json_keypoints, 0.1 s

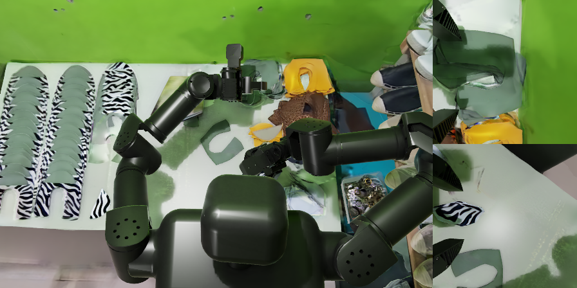R 260 -67 89, -9 31 -95, 87 48 8, 72. L 577 -64 57, 39 -36 -85, -14 -93 34, 94. Camera -24 45 1207, 32 1 -95, 1 -100 0
{"right": {"points": [270.1, -104.4, 203.0, 219.5, -89.2, 85.8, 299.9, -44.5, 93.2]}, "left": {"points": [530.0, -20.1, 158.5, 568.9, -117.2, 76.4, 584.6, -10.7, 37.7]}}

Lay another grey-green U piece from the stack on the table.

{"right": {"points": [270.1, -104.6, 203.0, 219.2, -89.6, 85.7, 300.4, -44.3, 93.4]}, "left": {"points": [538.3, -14.4, 158.1, 579.1, -97.9, 63.1, 592.9, 13.3, 40.1]}}
